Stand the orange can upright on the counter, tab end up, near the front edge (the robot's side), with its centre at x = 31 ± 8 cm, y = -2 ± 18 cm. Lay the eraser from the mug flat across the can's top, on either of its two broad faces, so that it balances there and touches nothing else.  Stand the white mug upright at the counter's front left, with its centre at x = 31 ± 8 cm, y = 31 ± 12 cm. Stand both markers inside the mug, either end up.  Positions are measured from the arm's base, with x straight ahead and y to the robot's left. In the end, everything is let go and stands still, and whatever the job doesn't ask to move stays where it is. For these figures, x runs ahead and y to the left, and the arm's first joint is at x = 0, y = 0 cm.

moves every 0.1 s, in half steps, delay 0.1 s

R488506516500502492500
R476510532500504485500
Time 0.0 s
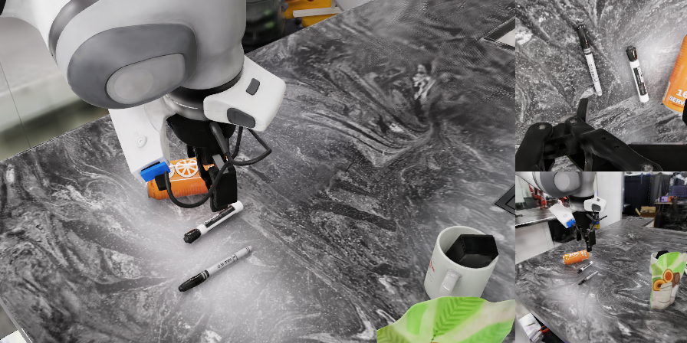C540 R482622383494597524460476588089e387547298

R451522568499510469500
R428530594500516456500
R408538612499522446500
R398540613500524442500
R404540607499528440500
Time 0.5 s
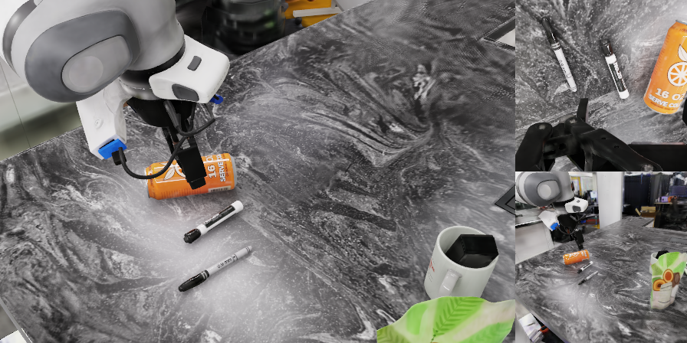C540 R473626400514597522461485591089e382549299

R415538602498528438500
R437536589498528444500
R455534580497526449500
R491534555498520465500
R518532541500514477500
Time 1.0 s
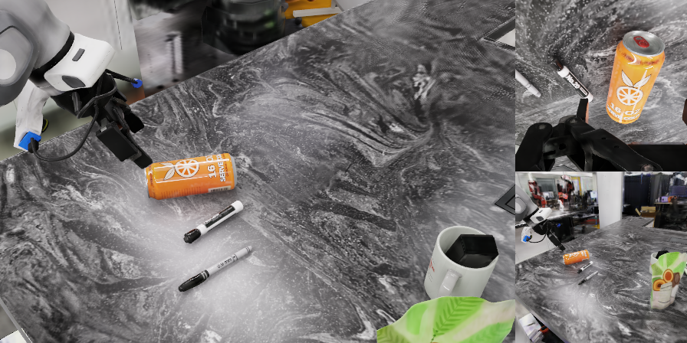C540 R454634419547587516472498596089e369554305

R528518525500508487500
R526510517502506493500
R517502514
R508500512
R505498511
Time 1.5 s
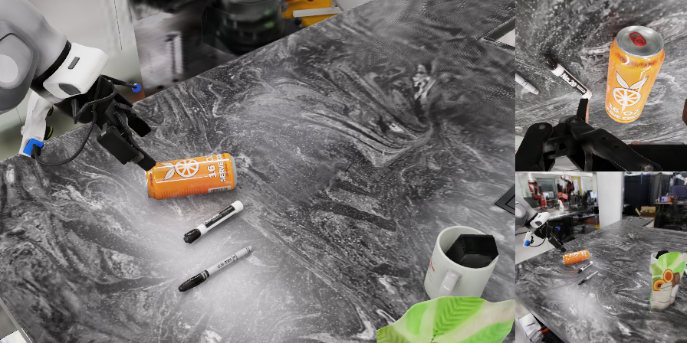C540 R456638421554583513476500597089e366555311

R505498511
R505500509
R504500507
R503500503
R502500501
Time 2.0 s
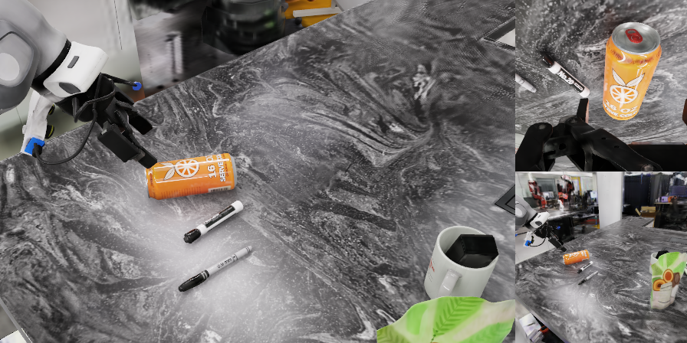C540 R457637423555583513477500597089e366555312

hold
hold
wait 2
R512522507
R525544514500502500500
R551580518
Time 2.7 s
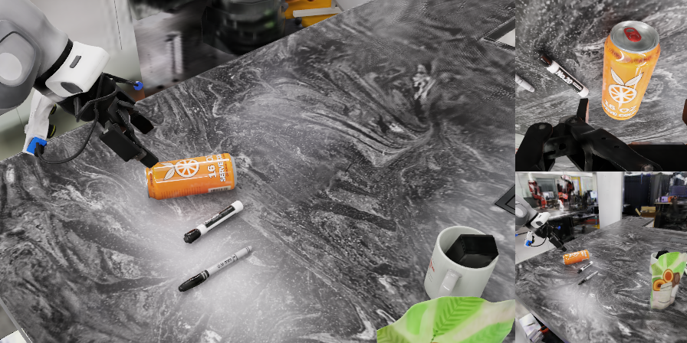C540 R458638424555582513477500597089e367554315

R572608518
R569610513
R555600509500502506500
R533574507500502506500
R518552505
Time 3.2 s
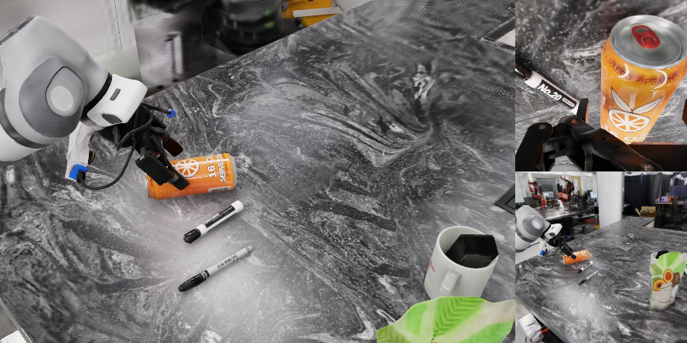C540 R469654427556582512478500598089e374551330

R507530502
R502516501
R502506499500500500460
R502502499500500500460
R503502497500500500460
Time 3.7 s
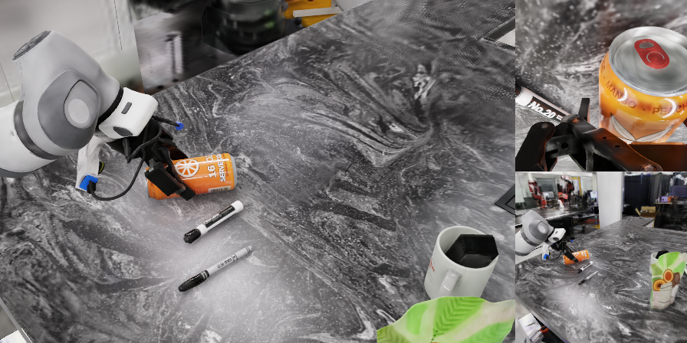C540 R470659427554583512478500598082e378550335

R503502497500500500460
R503502497500500500460
R503504497500500500460
R503504497500500500460
R503504497500502500460
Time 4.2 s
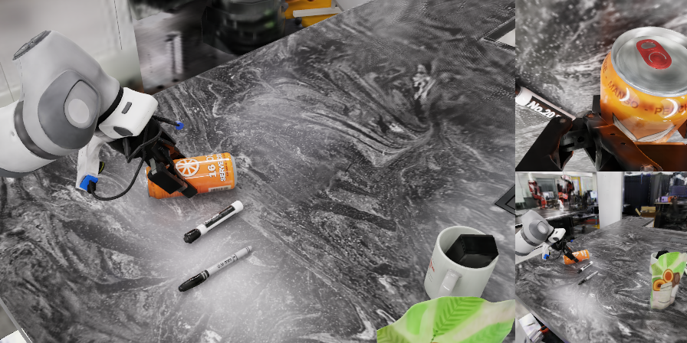C540 R470659428554583513478500598067e378550335

R503478495
R501454496
R503424480498498507490
R501396468496494514490
R502388437490486530490
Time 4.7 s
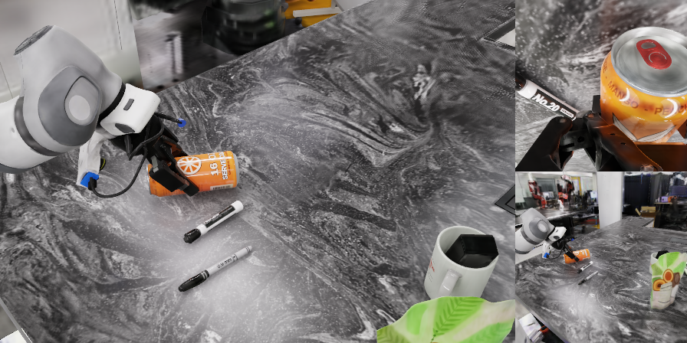C540 R471656426553584512479499598067e379549332

R499390411488482545490
R498396380482476559490
R495400362481470570490
R491406350479464577490
R486412346479462583490
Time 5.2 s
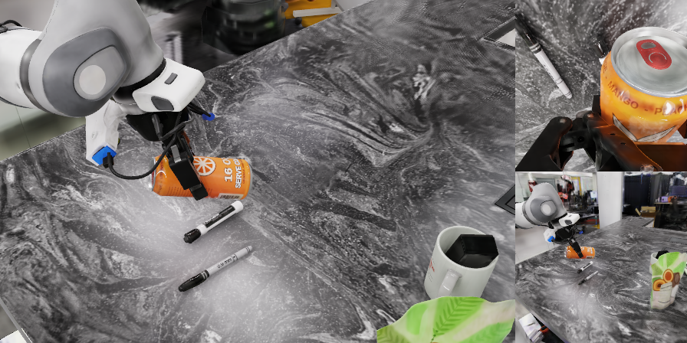C540 R477640401521598501470505595067e386545315

R485430344475460586490
R485446348472460589490
R493460350468462591490
R506468344461462588490
R516470341457462588490
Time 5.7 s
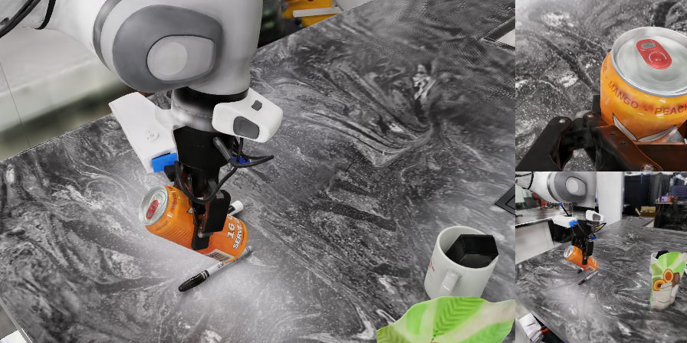C540 R477634366472594479451505587067e400542315

R519470338454462586490
R517480351455466580490
R516490362457470573490
R507506410470478555490
R500516452482486539490
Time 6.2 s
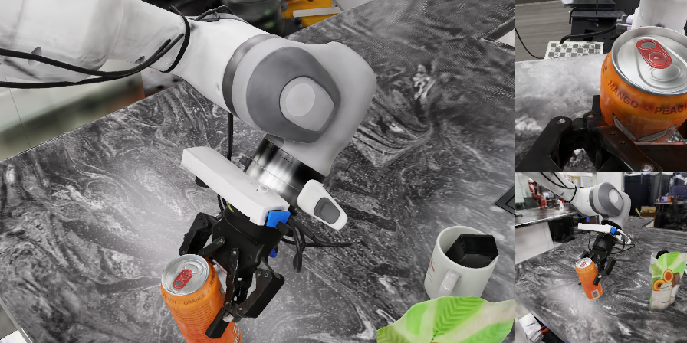C540 R481638338446567449435505576067e423541324

R492512486493492525490
R490500501498494515490
R491488505503494510490
R490490507506494507490
R490494507506496507490
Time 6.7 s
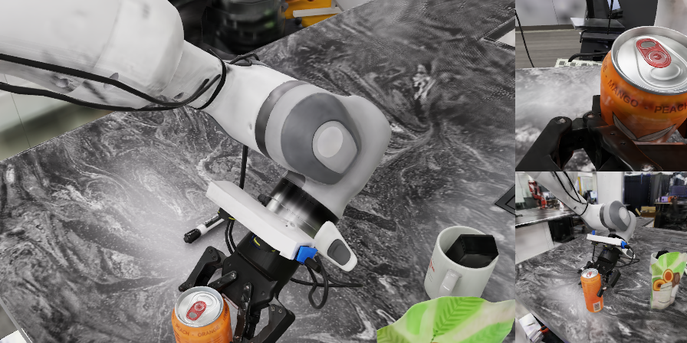C540 R482644333440556443433503574067e433543328

R490498507506496505490
R490502507506496505490
R490504507506496505490
R490504507506496505490
R490504507506496505490
R490504507506496505490
R490504507506496505490
R490504507506496505490
R490504507506496505490
R490504507506496505490
R490504507506496505490
R495502504506496505523
R500500500506496505523
R500500500506496505523
R496498501504496507516
R512478519506496507507
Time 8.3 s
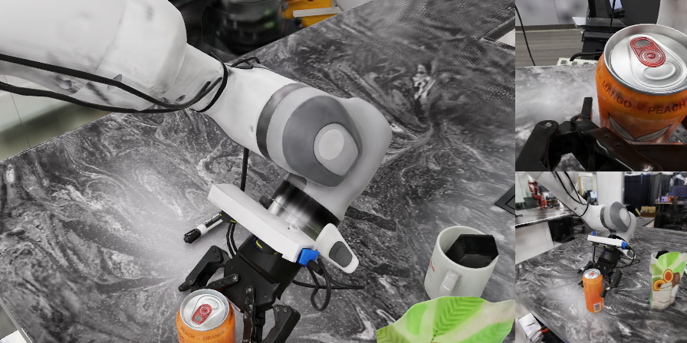C540 R483645332441556442432504573086e434544328

R528460538506496507500
R563430565507494504500
R586404587507490504500
R616390597511478503493
R636388600513466500493
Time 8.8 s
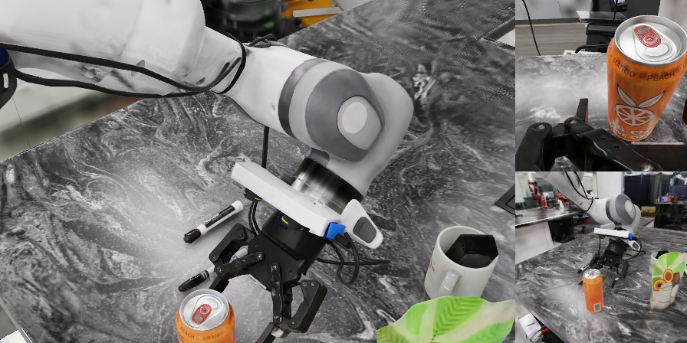C540 R495637340445560442430504571088e439546331

R649396596516456497488
R655404594516452497493
R659422593518448499495
R663436594521446500500
R666458595521446502500
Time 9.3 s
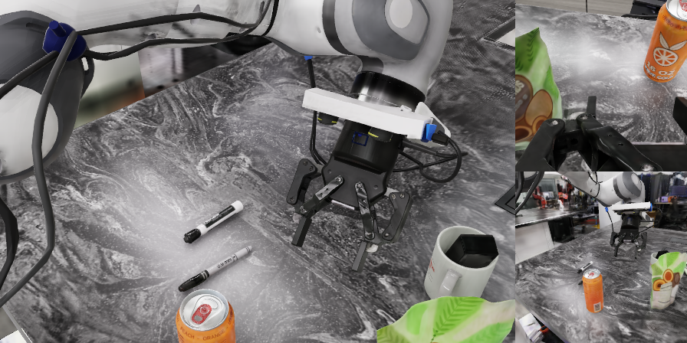C540 R523624353466569436415506552075e449552338

R672474597525444501500
R675486601527444500500
R678488602527444500500
R664490598525446501500
R652490593523448501500
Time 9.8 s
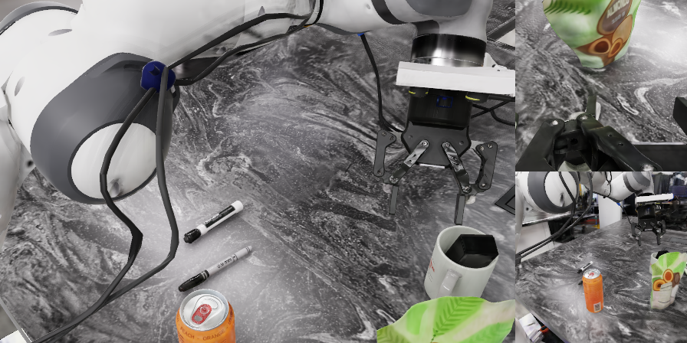C540 R556622366489579440403504523075e462564346

R608500570520460503500
R571508550514470504500
R534502536509480504500
R512492528505486503500
R499480525505488503500
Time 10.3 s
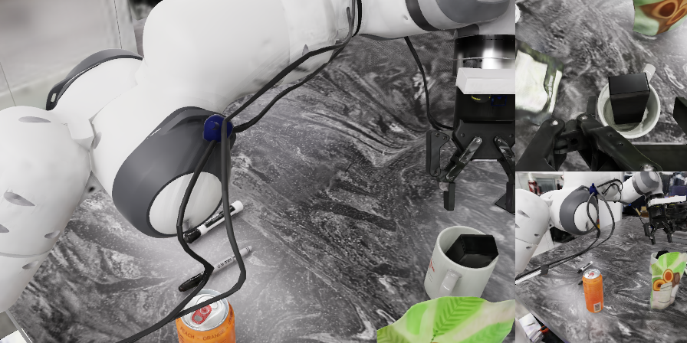C540 R574626373499584445400503506075e473577351

R493476525503490503500
R490476524503490503500
R488478522503490503500
R487484520501492504500
R486488517501496504500
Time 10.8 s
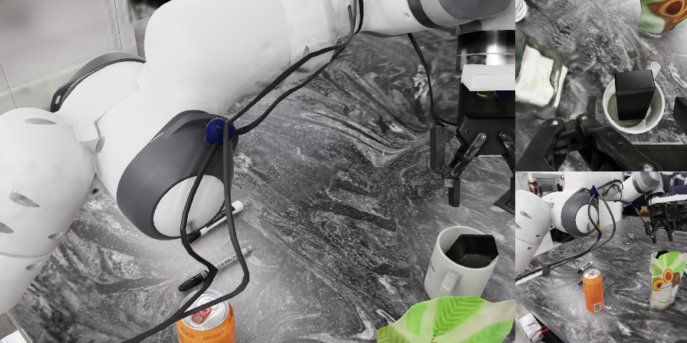C540 R575624374501585447400504503075e473578352

R486492508
R487496500
R493500496
R494502495
R497502497
